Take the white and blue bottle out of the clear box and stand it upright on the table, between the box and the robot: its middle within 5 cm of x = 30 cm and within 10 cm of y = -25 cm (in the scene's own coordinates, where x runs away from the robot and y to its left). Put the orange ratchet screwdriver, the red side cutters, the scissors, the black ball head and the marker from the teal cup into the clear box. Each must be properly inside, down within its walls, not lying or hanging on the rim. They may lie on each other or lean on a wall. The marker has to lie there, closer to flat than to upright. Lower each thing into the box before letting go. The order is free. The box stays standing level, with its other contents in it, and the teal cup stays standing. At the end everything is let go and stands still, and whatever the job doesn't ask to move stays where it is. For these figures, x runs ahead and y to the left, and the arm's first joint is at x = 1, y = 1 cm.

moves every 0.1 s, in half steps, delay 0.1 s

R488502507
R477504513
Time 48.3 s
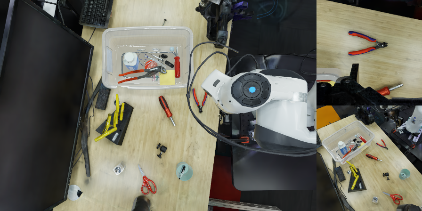C587 R554686259511599500503499400088e659579252

R446510533501504503500
R415514553
R382520577501506503500
R361528594502506501500
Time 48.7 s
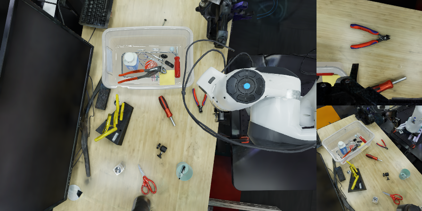C587 R548687262509600499501499400088e653577252

R347532604502506501500
R341536605502506501500
R338536602502506501500
R339534598499506502500
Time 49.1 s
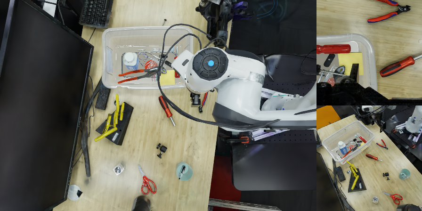C587 R528691276506600501496501400088e631576254

R336530594498506503500
R336530594498506503500
R336528594497506505500
R336528594497506505500
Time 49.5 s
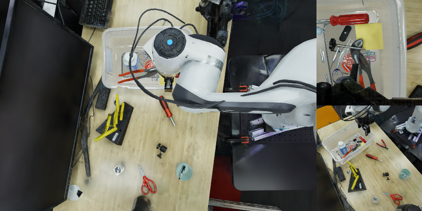C587 R506696290504600501492502400088e608580257

R340528592497504505500
R345528588497504505500
R366522576496504502500
R381518564
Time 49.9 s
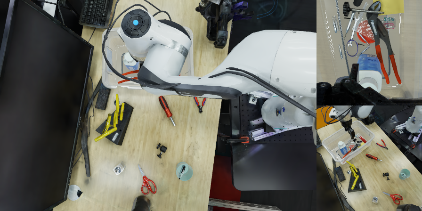C587 R485701303501600502488502401088e589591261

R410510547494502501500
R431504533494500501500
R457498517494498501500
R475494505494498501500
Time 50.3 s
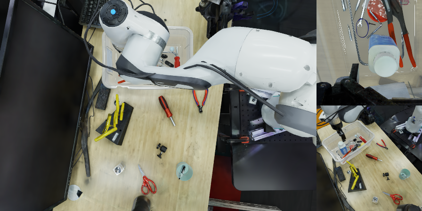C587 R473704311501600503485503401088e578600264

R487490498493498503500
R491490496492498502500
R493490495493498500500
R495490497493498500500
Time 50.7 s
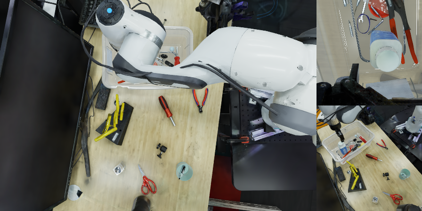C587 R471704311500600503485503401088e576602265

R494494498
R496498499
hold
hold
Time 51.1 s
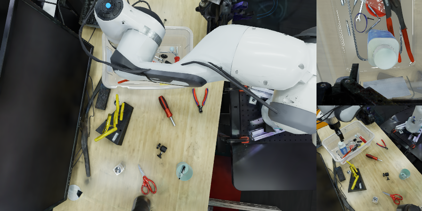C587 R470703311500600500486500401088e576602265

hold
hold
hold
hold
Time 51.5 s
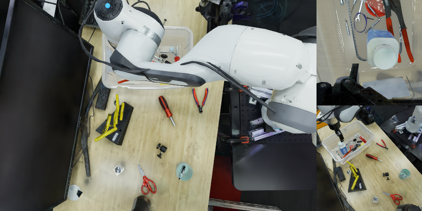C587 R470703311500600500486500401088e575604266

hold
R496510502
R492524504
R483556508
R472586512
R469608513
R472618512
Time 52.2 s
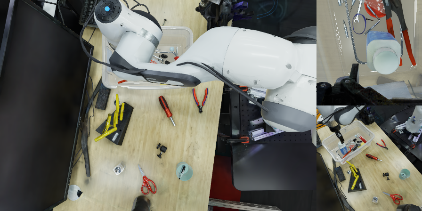C587 R469710311502600499486499401088e573606266

R479608510
R484592509
R489564505
R493544503
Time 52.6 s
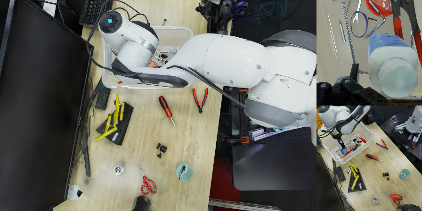C587 R468727312502600499486499401088e568614268

R494524501
R494514501
R494508501
R496504502
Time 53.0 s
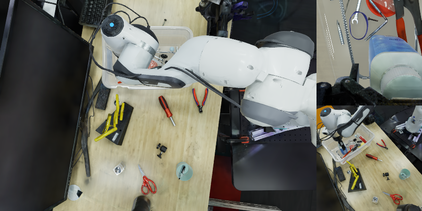C587 R468732312502600499486499401088e566617269

R496504502
R496504502
R496504502502500504460
R496504502502500504460
R497504501502500504460
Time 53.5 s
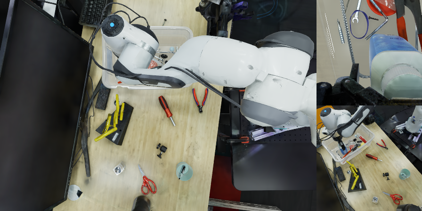C587 R467732312501600499486500401080e566617269

R501504498501500503460
R504502498502500501460
R504502498502500501460
R504502498502500501460
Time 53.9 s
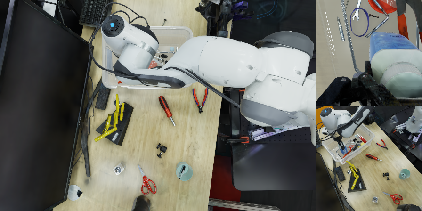C587 R467732312501600500486500401059e566617269

R504502498
R504502498
R504502498
R504502498
R504502498
R504502498
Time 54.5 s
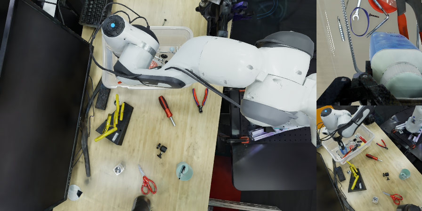C587 R466732312500600500486500401059e566617269

R506490499
R506478499
R506440499
R506400499
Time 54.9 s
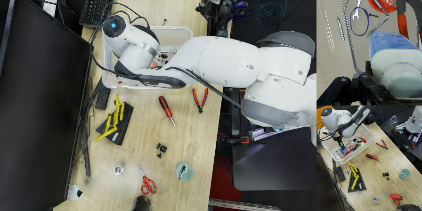C587 R466732312499600500486500401059e567615268

R506366499
R509344497
R514362500
R517388504502500494490
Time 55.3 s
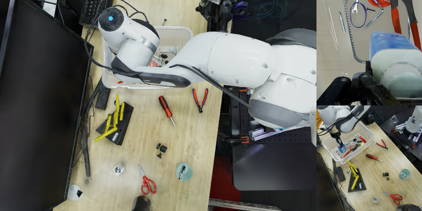C587 R465716311497600499486498401058e570611268

R517428507503500492490
R516458509503500492490
R512472511505500493490
R512476511505500493490
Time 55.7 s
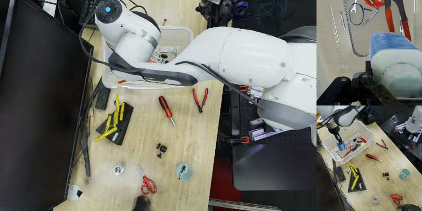C587 R466710311497600498486497401058e572607267

R512476511505500493490
R512474511505500493490
R509474511505500493490
R504476508505500496490
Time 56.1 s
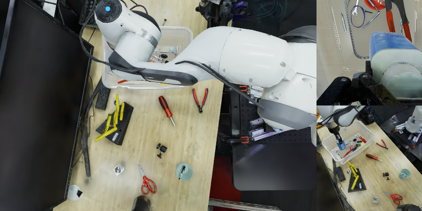C587 R467710311499600498486498401058e573607267

R501482503
R498492499
hold
R499504497
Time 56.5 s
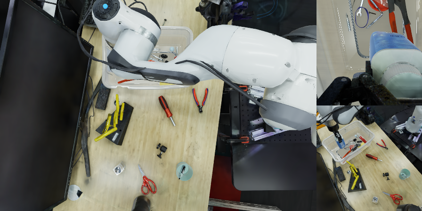C587 R467707312500600500487500401058e573606267

R500504500
R501504503
R501504503
R499504502
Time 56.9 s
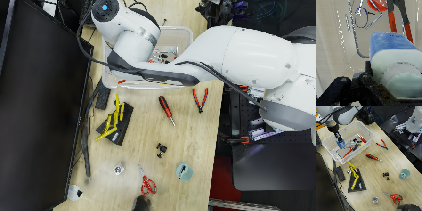C587 R467707312500600500486500401058e573606267

R500506500
R500506500
R500506500
R500504500
R498504499
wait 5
R501484496
R503470492
R512430482
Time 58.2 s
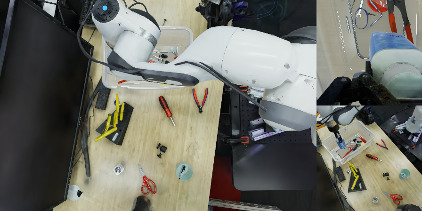C587 R467707312500600500486500401058e573606266

R524390473500498500490
R549356449498496499490
R572340430498492499490
R608366409498490499490
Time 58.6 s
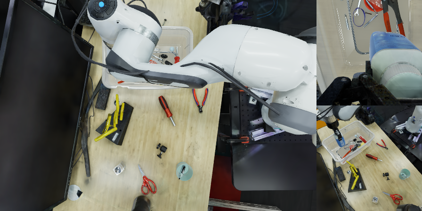C587 R468694308500600501487501401058e578601264

R639398392498488499490
R669444388497484498490
R687472390497482498490
R696490408497482501490
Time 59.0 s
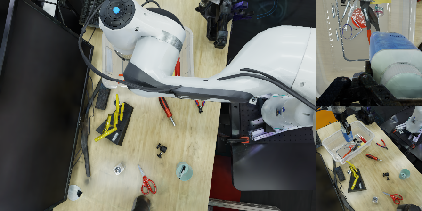C587 R483679295501600501494501400058e595587259

R699496425498480503490
R704496450498478506490
R703494469498476506490
R702494495500476507490
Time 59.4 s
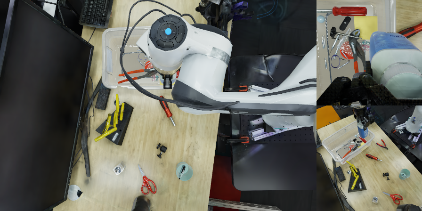C587 R510679285503600500501500400058e618577255

R697496516499476509490
R687514538499476509490
R678534551498476511490
R648574550498480511490
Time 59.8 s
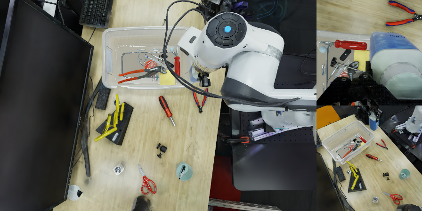C587 R541682290504600501511500401058e644576254

R620606544499482509490
R582618529499486509490
R552616519500488507490
R530598513499490504490
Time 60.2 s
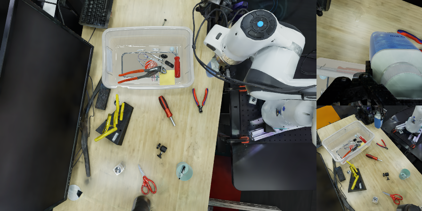C587 R556697295501600500516499401058e652577254

R516586516501492503490
R508580520502492501490
R504578522502494501490
R504578519502494501490
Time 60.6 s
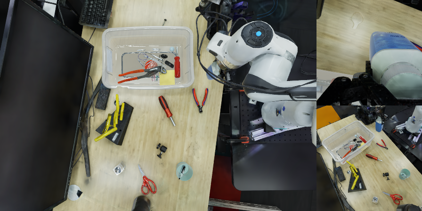C587 R559710296500600499517499402058e646576256

R503580517
R502580511
R498580506
R495570504
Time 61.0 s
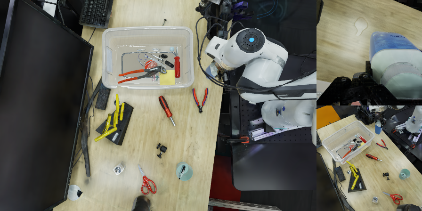C587 R561722298500600501519501402058e634575259

R493560503
R495544504
R494528505
R493514507
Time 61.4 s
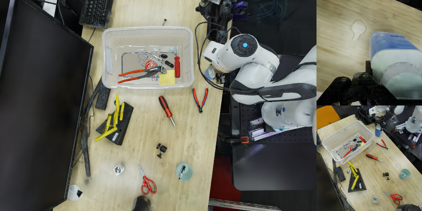C587 R561731297501600501519500402058e623576260

R490504508
R490498508
R491500506
R491500506498498503530
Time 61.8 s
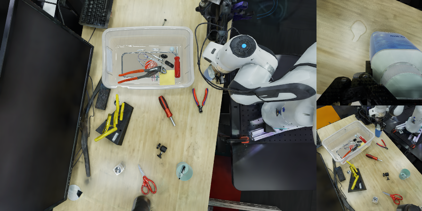C587 R561732297501600501519500402058e621577261

R491500506498498503530
R494500505499498502530
R497500505500498500523
R502504501500500500511
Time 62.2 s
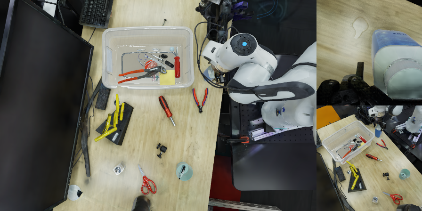C587 R560731298499600500520500402088e621577261

R504506498
R504506498
R504504498
hold
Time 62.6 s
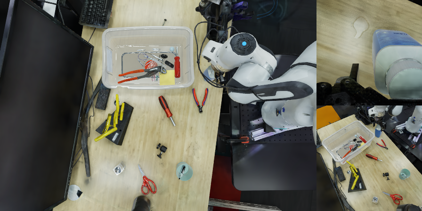C587 R560732298500600500520500402088e621577261

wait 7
R501488498
R501476498
R501452498
R501428498
R501408496
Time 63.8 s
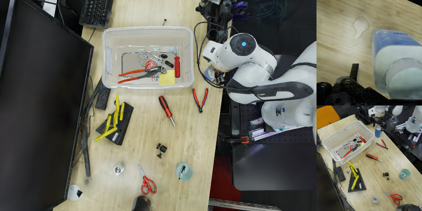C587 R559730298500600500521500402088e624577260

R501396496500500500500
R492402483500496500500
R486412471502494501500
R479432459503490499500
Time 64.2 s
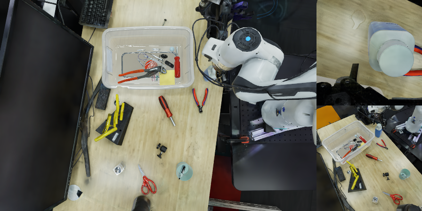C587 R557719295499600498524498403088e635575259

R477446455504490498500
R473458450505488496500
R470464448505488496500
R465468445505486496500
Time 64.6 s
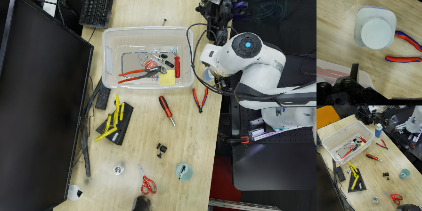C587 R553714288498600498530498405088e640575257

R465470442505486496500
R459474436504486498495
R455478428502486497495
R443486413502482497494
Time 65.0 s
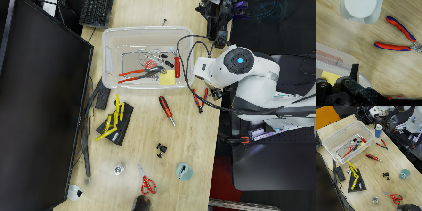C587 R546712277498600499541500409083e638575256

R433494399501478496500
R419508384502474494500
R410520376503470492500
R403538373503468492500
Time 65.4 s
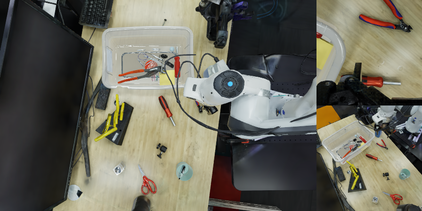C587 R538711263497600499552500414082e633575255

R398552372503468495500
R396566376503466495500
R398576377503466495500
R398580380502466497500
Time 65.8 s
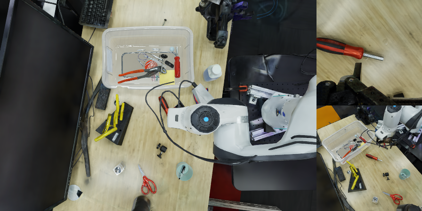C587 R524718240498600500567501426082e615578248

R398582377501466496500
R399582378499466497500
R399580378499466497500
R411578396499470497500
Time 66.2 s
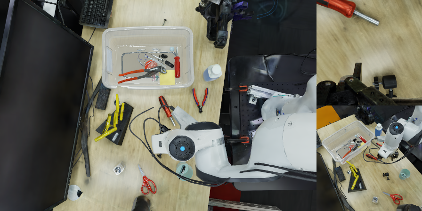C587 R511729221499600500579501439082e597586240

R424576412499476497500
R447566447499484497500
R465556474501492498500
R480534491
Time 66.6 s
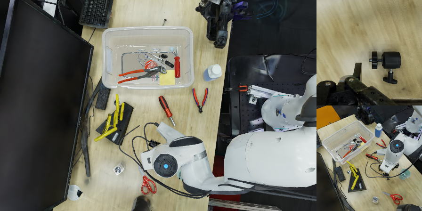C587 R504739211500600500585500447082e586593235

R485516497
R489502498
R489496498
R491496499
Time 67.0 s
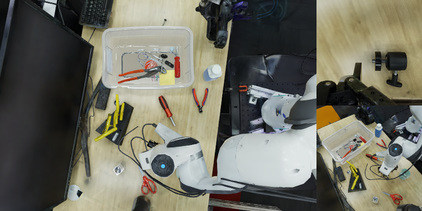C587 R503742210500600500585500447082e583596234

R494498498
R496498499
hold
hold
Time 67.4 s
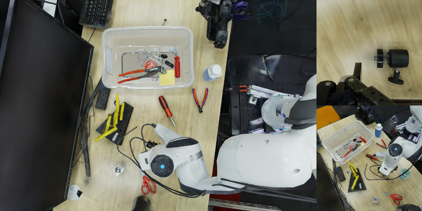C587 R502742210499600500585500447082e583596234

hold
hold
hold
hold
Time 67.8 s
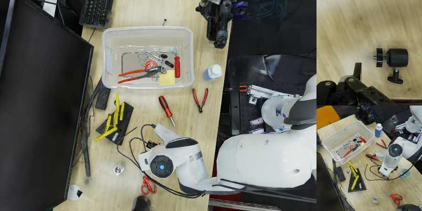C587 R502742210500600500585500448082e583596234

hold
hold
hold
hold
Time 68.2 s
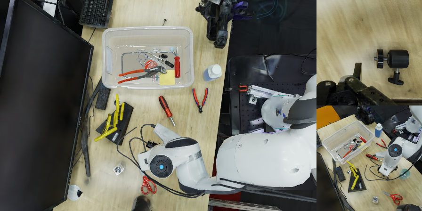C587 R502742210500600500586500448082e583597234

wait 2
R497514493
R492526490
R492550490
R491568492
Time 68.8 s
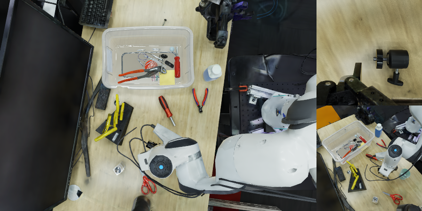C587 R502744210501600500586499448082e582598233

R493568495
R497562498
R496542499
R494526498
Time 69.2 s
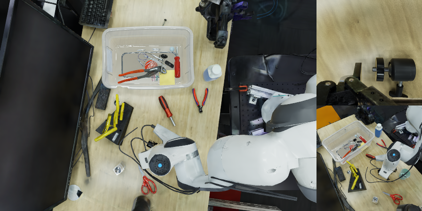C587 R502753209502600501586498449082e577603232

R492510497
R492502497
R492500497
R494500498
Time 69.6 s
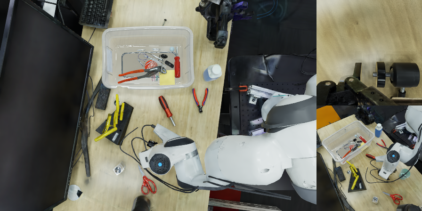C587 R502755209502600501586499449082e576604231

R496500499498502503460
R500502500499502502460
R503502499499502502460
R504502501500502500460
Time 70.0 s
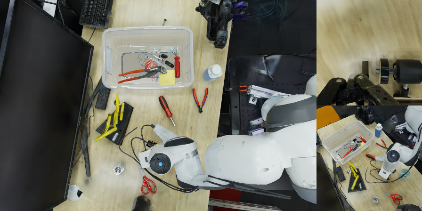C587 R501755209500600500586500449058e576604232

R504500501500500500460
R506500499500500500460
R506500499500500500460
R506500499
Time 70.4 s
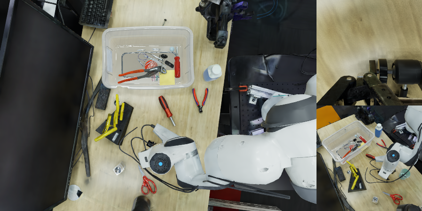C587 R501755209500600500585500448050e576604232

R506500499
R506500499
R506500499
R506500499
R506500499
R506488499
R506476499
R507438500
R507398500
R508366503
R511348505
R516366509
